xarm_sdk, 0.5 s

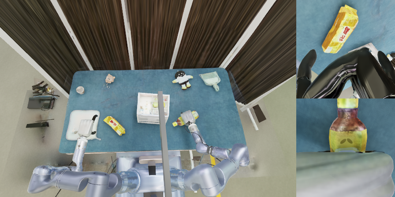R 391 -285 57, 5 -5 -100, 92 39 3, 54, tips -10 95 121, -25 139 142, -26 84 88, -42 83 81, -55 84 64. L 334 362 175, 30 -50 -81, 90 -13 42, 98, tips 30 73 133, 45 158 136, 36 81 79, 48 81 65, 66 80 60. Camera 60 36 1229, 40 -3 -92, -2 -100 2
right.set_servo_cartesian([391.4, -284.9, 56.8, 178.5, 3.9, 113.2])
right.set_gripper_position(440)
right.move_thumb(-10.5, 94.6, 121.2)
right.move_index(-25.0, 139.4, 141.6)
right.move_middle(-26.2, 84.1, 88.2)
right.move_ring(-41.8, 82.7, 81.0)
right.move_little(-54.8, 84.3, 63.7)
left.set_servo_cartesian([334.1, 362.3, 175.0, 152.8, 24.2, 69.6])
left.set_gripper_position(800)
left.move_thumb(30.4, 73.3, 132.6)
left.move_index(44.7, 157.8, 135.8)
left.move_middle(36.4, 80.8, 78.7)
left.move_ring(48.0, 81.4, 65.0)
left.move_little(66.2, 79.8, 59.7)

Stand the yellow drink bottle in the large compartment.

right.set_servo_cartesian([405.4, -276.0, 127.3, 175.6, -4.1, 111.6])
right.set_gripper_position(71)
right.move_index(-25.0, 139.5, 141.6)
left.set_servo_cartesian([340.3, 351.3, 161.0, 156.0, 20.6, 67.3])
left.set_gripper_position(781)
left.move_ring(48.0, 81.4, 65.1)
